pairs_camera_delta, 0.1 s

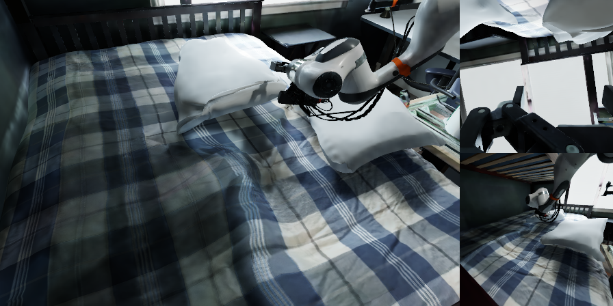R 207 -319 965, -11 -43 90, -99 -7 -16, 83. Camera 749, 1 -74 -67

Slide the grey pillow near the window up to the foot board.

position x=+26 y=+0 z=-7 rotation rx=-0.1 ry=+1.7 rz=-3.2 grip=+1
